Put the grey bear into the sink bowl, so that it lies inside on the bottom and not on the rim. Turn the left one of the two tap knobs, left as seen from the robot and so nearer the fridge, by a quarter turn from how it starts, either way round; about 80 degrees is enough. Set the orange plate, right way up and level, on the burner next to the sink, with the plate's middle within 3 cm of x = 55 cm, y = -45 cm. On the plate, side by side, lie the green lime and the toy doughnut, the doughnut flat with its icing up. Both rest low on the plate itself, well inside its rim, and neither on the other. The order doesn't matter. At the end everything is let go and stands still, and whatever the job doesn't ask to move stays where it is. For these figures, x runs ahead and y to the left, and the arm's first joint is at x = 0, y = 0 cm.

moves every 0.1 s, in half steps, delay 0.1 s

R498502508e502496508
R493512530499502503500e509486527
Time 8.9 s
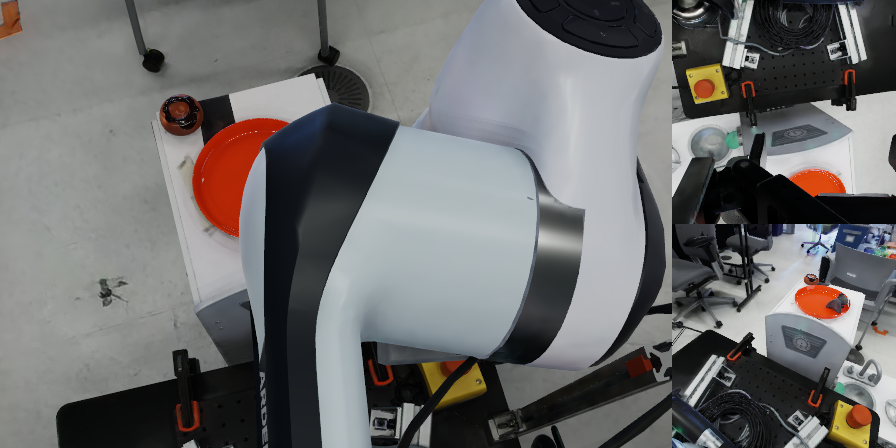C567 R508649293479597490403478488088e507587182

R484526566499506505500e518470561
R470544609497510507500e526454601
R457566645495516508500e528442647
R449590674492520507500e520438687
R445614690489526502500e501442717
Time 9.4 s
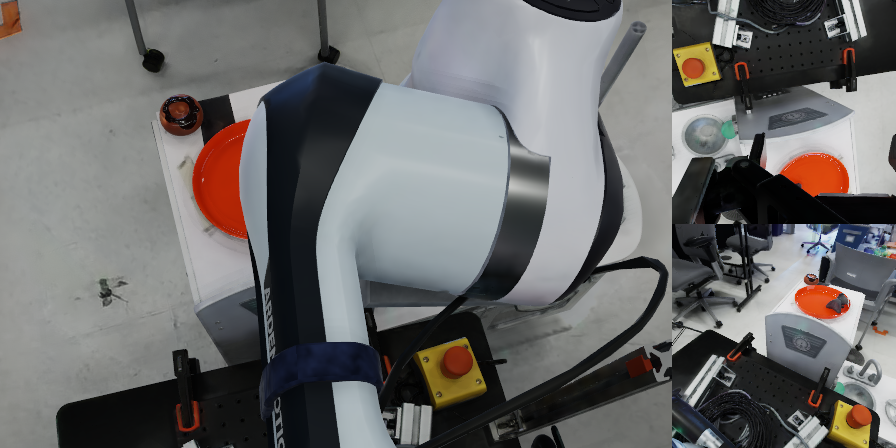C567 R504656306476597491403476492088e510583193

R445638699490528495500e476456739
R450658699490532487500e448474746
R454670691495532480500e422496741
R463672679498530473500e400518724
R474664661503528470500e390536700
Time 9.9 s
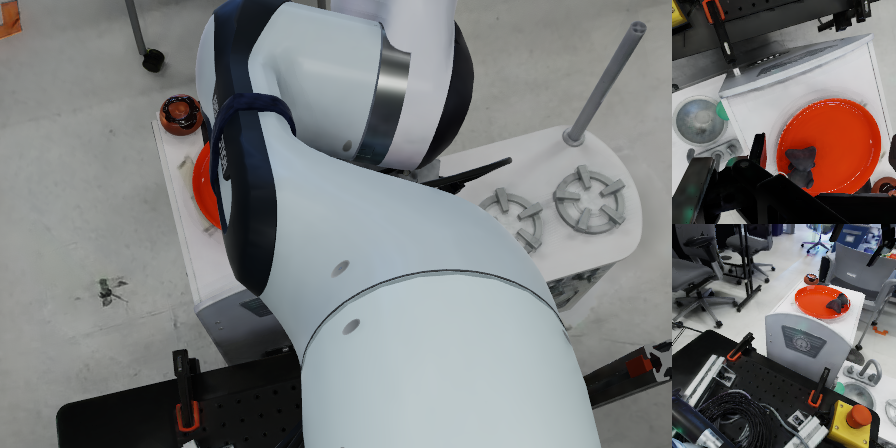C567 R494683339479598492402480509088e506577230

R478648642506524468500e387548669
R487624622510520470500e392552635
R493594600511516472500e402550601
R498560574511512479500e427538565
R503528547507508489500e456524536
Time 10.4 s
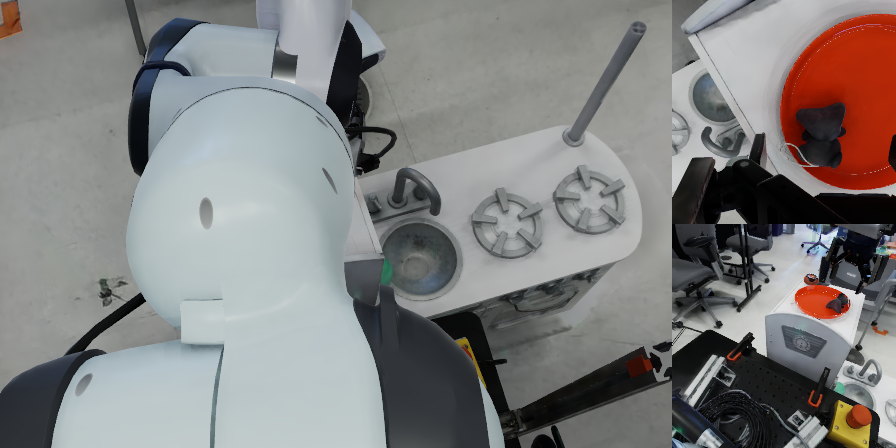C567 R490708359497600497402497520088e489583257

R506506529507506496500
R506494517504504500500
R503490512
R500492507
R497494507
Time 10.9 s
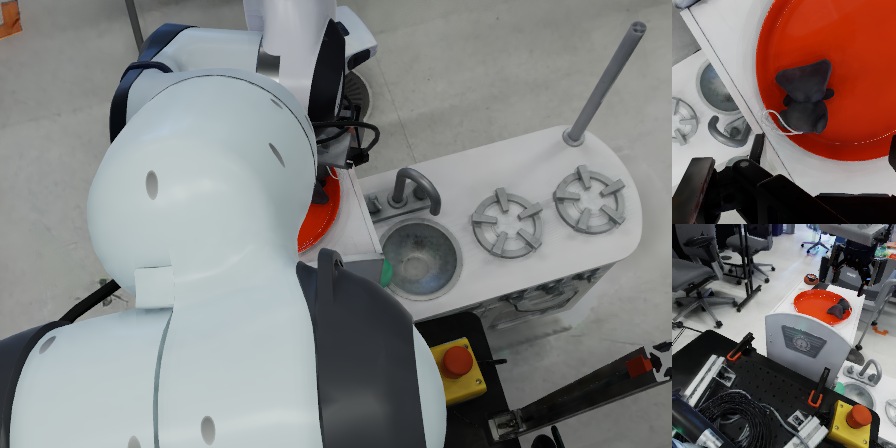C567 R490711363501600499402501522088e484586261

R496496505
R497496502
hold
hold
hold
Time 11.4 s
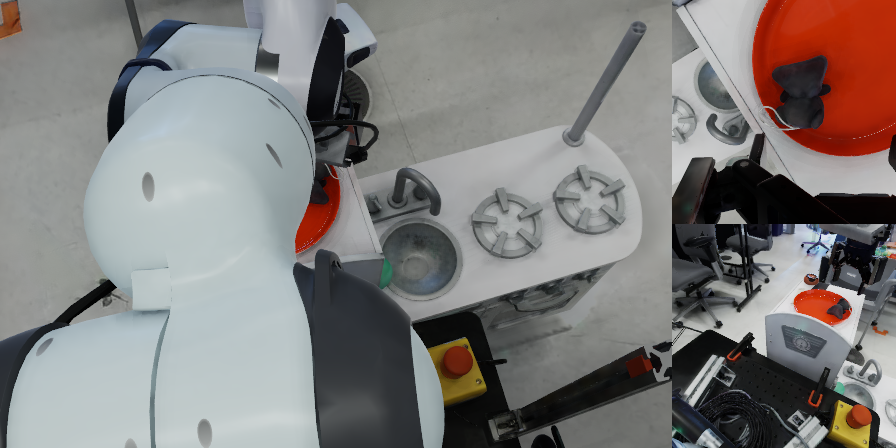C567 R490710364500600500403500523088e484586261

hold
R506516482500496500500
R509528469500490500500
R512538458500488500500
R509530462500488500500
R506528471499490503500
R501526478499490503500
